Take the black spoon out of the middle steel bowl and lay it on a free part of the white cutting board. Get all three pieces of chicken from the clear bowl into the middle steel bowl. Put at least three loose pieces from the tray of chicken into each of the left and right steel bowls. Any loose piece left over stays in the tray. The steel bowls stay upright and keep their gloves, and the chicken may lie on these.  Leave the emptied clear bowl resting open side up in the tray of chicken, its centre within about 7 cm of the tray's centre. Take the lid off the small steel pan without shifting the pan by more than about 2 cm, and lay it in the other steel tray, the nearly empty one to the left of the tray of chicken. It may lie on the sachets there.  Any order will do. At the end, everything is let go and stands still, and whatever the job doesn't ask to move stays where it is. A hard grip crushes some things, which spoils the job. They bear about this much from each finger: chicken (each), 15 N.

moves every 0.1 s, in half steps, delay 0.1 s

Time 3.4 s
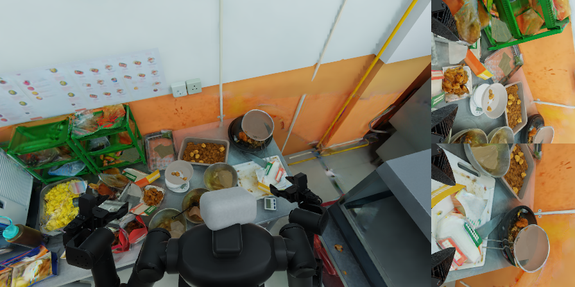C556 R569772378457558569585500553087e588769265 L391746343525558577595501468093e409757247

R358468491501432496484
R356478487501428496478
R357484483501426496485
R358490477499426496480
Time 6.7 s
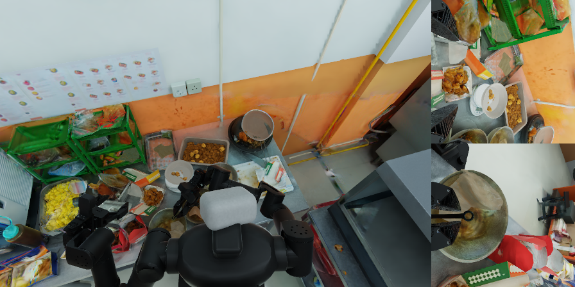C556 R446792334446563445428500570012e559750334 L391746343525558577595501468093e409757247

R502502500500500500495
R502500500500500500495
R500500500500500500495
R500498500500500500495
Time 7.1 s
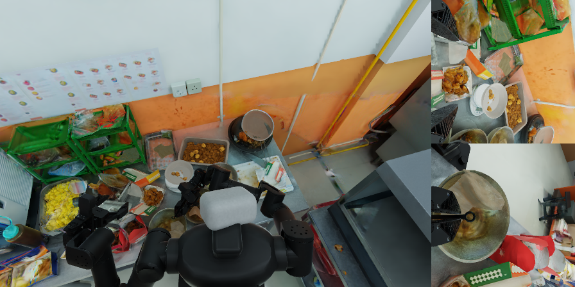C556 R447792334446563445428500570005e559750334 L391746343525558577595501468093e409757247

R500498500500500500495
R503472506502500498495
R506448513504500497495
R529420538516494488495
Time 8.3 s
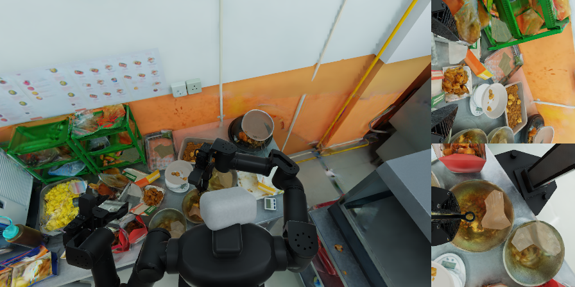C556 R486770363493597476404500527005e571714352 L391746343525558577595501468093e409757247

R626502557504460499495e570460493
R632512556502466498495
R631520548500470498496
R628536537500476498496
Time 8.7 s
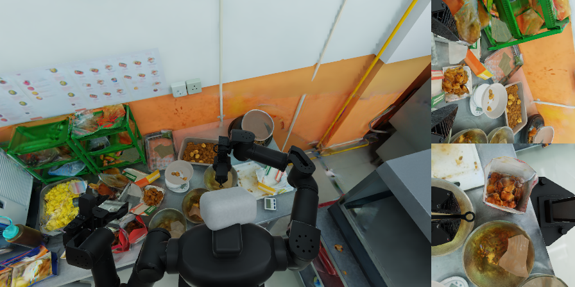C556 R508771372499598478400499501005e583709350 L391746343525558577595501468093e409757247

R625550531498482498495e551500483
R614574519498488498496e545506482
R603588516500494498495
R578610504
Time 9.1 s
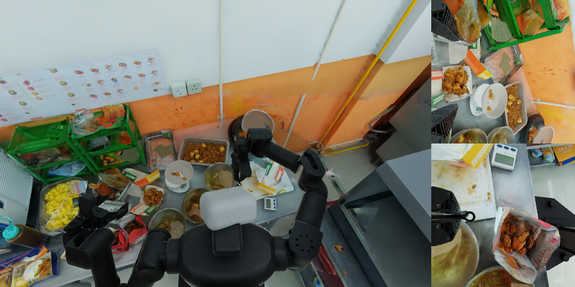C556 R533785378502598479401499487005e593712346 L391746343525558577595501468093e409757247

R557624496
R533614492e491542493
R519600492e482538498
R505568495
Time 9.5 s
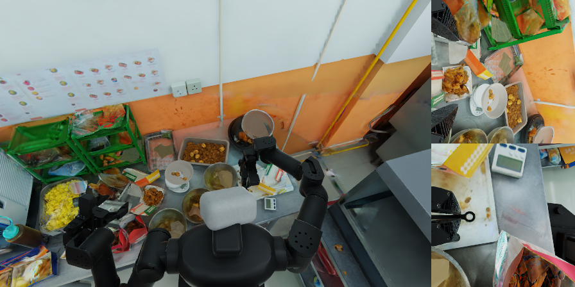C556 R541804378502598479401500488005e594719344 L391746343525558577595501468093e409757247

R501546494
R498522498498500500515
R500512498498500500515
R500506500500500500513
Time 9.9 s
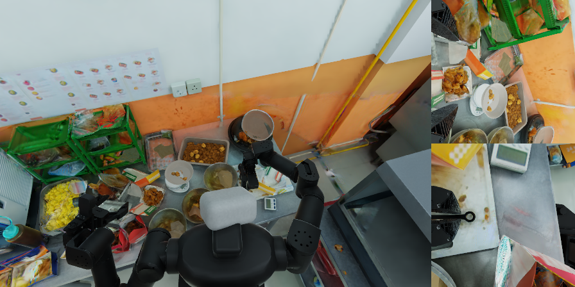C556 R542812378503597478401500488014e592722344 L391746343525558577595501468093e409757247

R500504498500500500506
hold
hold
hold
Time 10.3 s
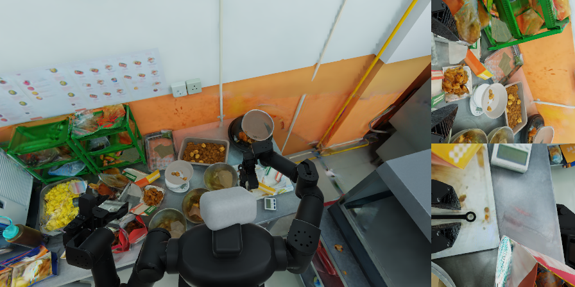C556 R542813378503598478401500488019e592722344 L391746343525558577595501468093e409757247

hold
R500476500 L480516499497510504490
R500450500 L458532496495520507490
R501412506 L436552493490538511474
R503388506 L428564492485556518479e436434477
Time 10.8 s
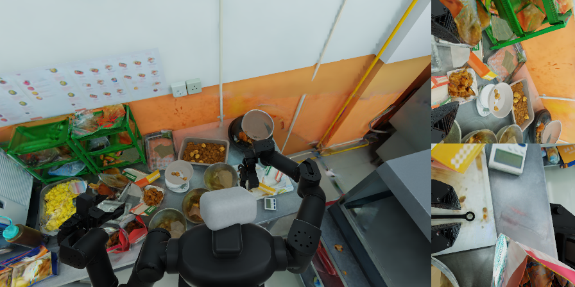C556 R542806377503597477401500488019e594720344 L386749343531561573590505457084e407755246

R511374508 L430564493481562520471e415412487
R517374508 L437560490479564521481
R547388512 L450556493481566522475
R571402514e539428483 L456552496483564522483e423414548
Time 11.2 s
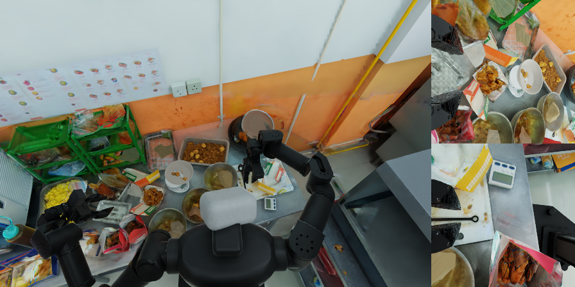C556 R546780378502597477401499487019e601708343 L373762341549576543555511417050e391739249

R599442515e541442477 L460550497483564522474e428406555
R610470519 L461554493479564523482
R595492513 L465558493479564523484
R567498509 L468560496481562522492
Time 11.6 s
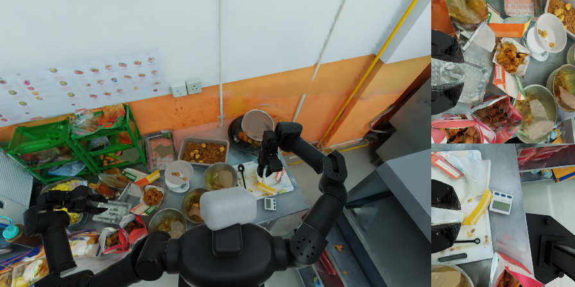C556 R563772380502597478401500487019e608700339 L367770341549586514515508401027e380725260

R532500504 L476560497486540514495
R512500502e498472502 L482556500491520509500e485446552
Re496472503 L490534497496508503500e493464525
R509496505 L493514489494502503500
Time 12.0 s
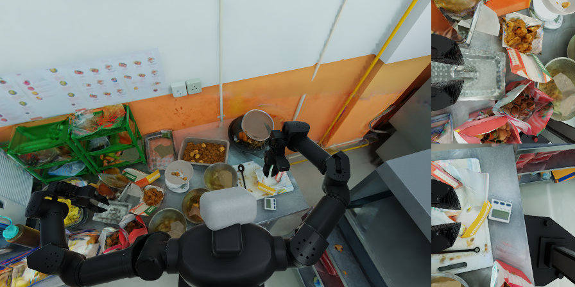C556 R568772380502597478401499488019e609699338 L362781341542591496488501401021e374714273

R504498503 L499504496
hold
hold
hold
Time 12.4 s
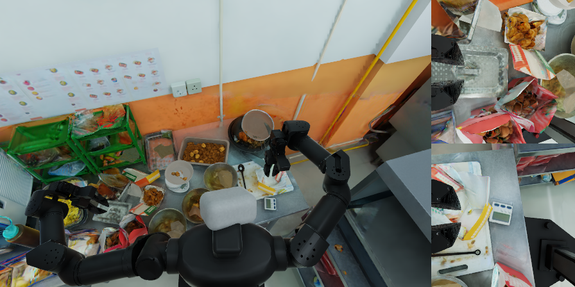C556 R569772380503597478401500488019e609697338 L362782341542591495489500401021e374712273

hold
hold
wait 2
L510522499
L521544497500502498500
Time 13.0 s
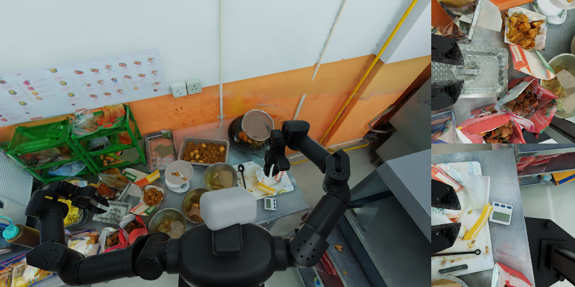C556 R569772380503597478401500488019e609697338 L362782341542591495489500401021e374712273

L519550492
L513544492
L505528495
L501520494
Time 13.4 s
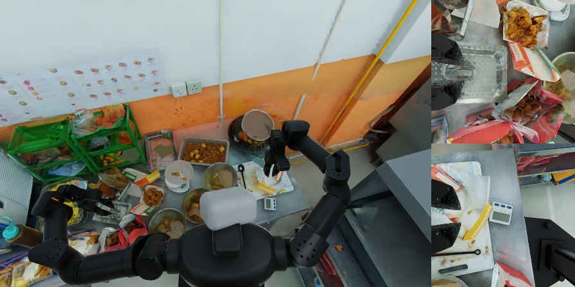C556 R569772380503597478401500488019e609697338 L366791341543590495488501401021e374713274

L498512498
L500508500e497486506
L500504500500500500480e497486504
L498502498500500502480
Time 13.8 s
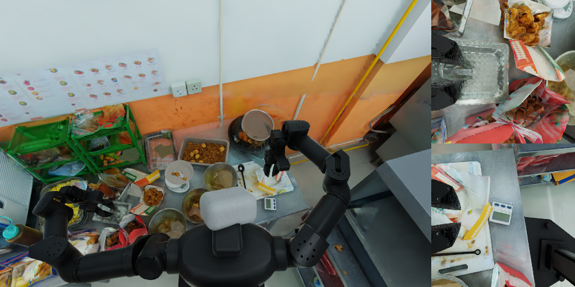C556 R569772380503597478401500488019e609697338 L366793341543590495488500401017e374711275

L498500500500500500487
L500500500500500500491
L498500500500500500491
L500500500500500500491
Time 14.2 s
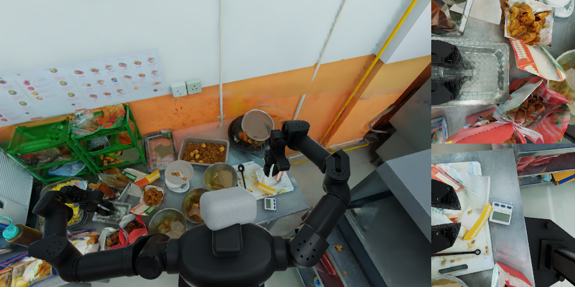C556 R569772380503597478401500488019e609697338 L366793341542591495488500401010e374711275

L500470500
L500440500
L525406526504480501491
L548388545506462501491
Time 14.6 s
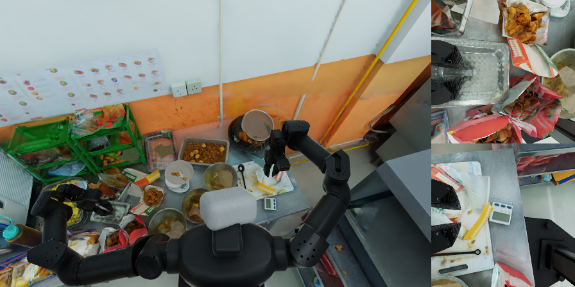C556 R569772380503597478401500488019e609697338 L367784340542591494494496400010e375713270

L580412565510444499491
L595452573506432501491e509502449
L605478575502424500491e503492474
L603482576500426502491
